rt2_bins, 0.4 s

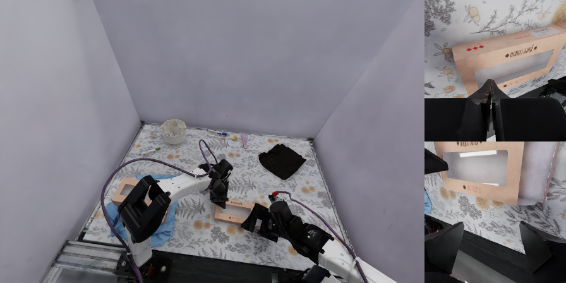R 164 -99 74, 41 47 -78, -5 -84 -54, 84. L 250 16 53, 6 -37 -93, -9 -93 37, 0. Camera -42 64 805, 66 4 -75, 10 -99 3

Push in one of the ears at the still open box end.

0 159 131 133 133 125 126 24 125 134 125 134 128 128 255
